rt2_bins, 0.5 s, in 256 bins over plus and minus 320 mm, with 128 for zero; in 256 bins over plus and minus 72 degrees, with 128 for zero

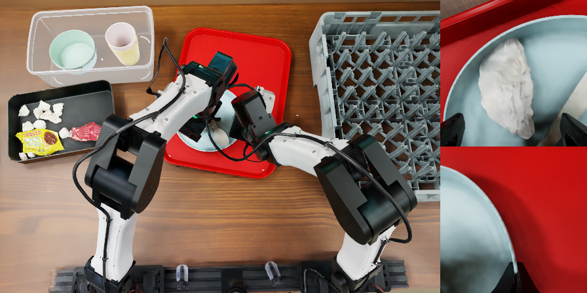R 381 -45 23, 53 16 -83, -21 -93 -32, 3. L 374 78 48, 9 17 -98, 85 -52 -1, 70. Camera 17 27 914, 32 -1 -95, -3 -100 0

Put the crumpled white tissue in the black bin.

0 128 128 128 128 128 128 255 129 132 117 129 128 134 85
